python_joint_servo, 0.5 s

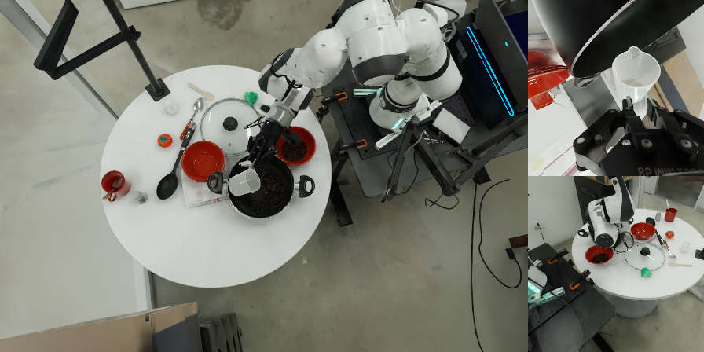R joints 12 32 -23 -143 131 98 -135, 550 58 188, 75 62 -23, -46 74 50, 25. Camera 626 450 1430, -8 -26 -96, -95 31 0
arm.servo_j([0.204, 0.561, -0.405, -2.490, 2.284, 1.716, -2.364])
arm.gripper.move(0.025)

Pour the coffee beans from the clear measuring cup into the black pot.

arm.servo_j([0.218, 0.574, -0.415, -2.474, 2.291, 1.698, -2.492])
arm.gripper.move(0.000)
